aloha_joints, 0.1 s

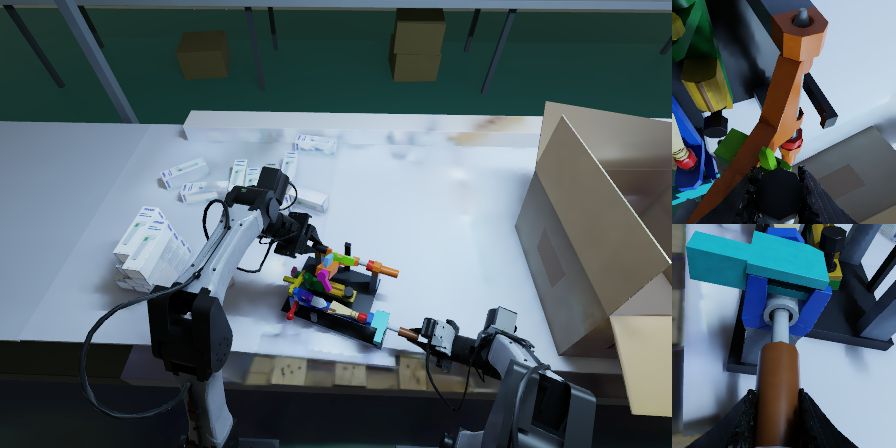R joints -23 85 32 -33 -65 -101, 249 -170 84, 39 82 -43, 92 -31 25, 21. L joints -11 112 106 -65 32 -82, 413 64 198, 16 -57 -80, 88 -29 38, 20. Camera -53 -8 872, 62 3 -78, 4 -100 -1
[-0.186, 1.951, 1.845, -1.141, 0.562, -1.426, 0.22, -0.405, 1.479, 0.562, -0.569, -1.133, -1.764, 0.22]

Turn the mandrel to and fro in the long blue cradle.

[-0.186, 1.951, 1.845, -1.141, 0.562, -1.426, 0.00, -0.405, 1.420, 0.456, -0.340, -1.167, -1.768, 0.00]
